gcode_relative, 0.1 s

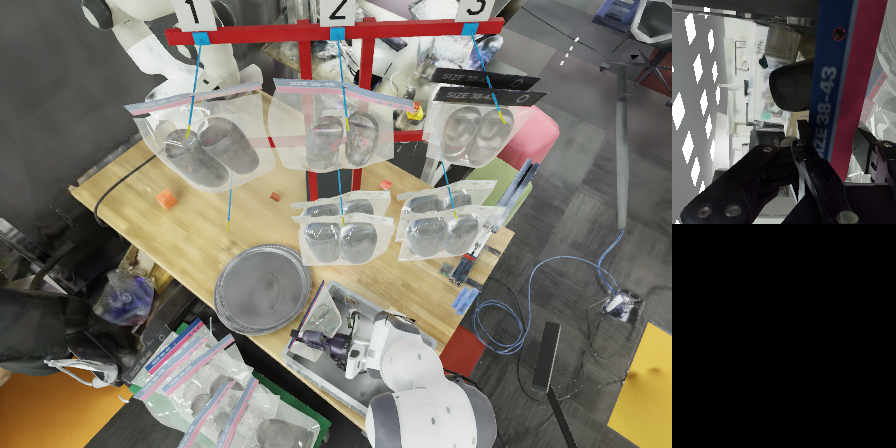R 556 167 184, 47 88 -8, 2 -10 -100, 35. Camera 190 140 1439, 49 -12 -86, -22 -98 1

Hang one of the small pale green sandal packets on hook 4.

G91 G1 X-0.8 Y-0.1 Z1.8 A0.0 B0.0 C0.0 S0.1
